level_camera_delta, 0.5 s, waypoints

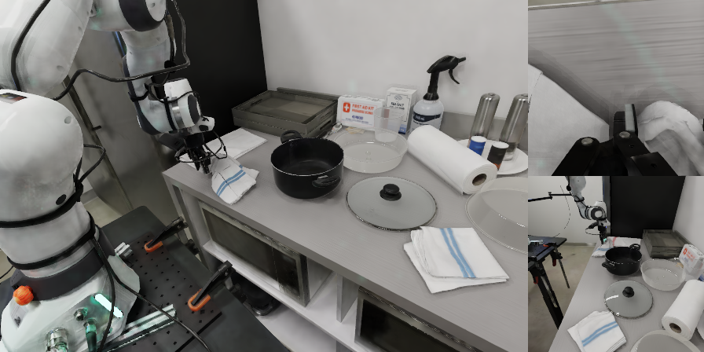R -310 570 932, 1 100 0, -70 1 71, 48. Camera 605, -7 56 83, 99 13 0

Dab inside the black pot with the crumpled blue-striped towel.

R498499500499500501460
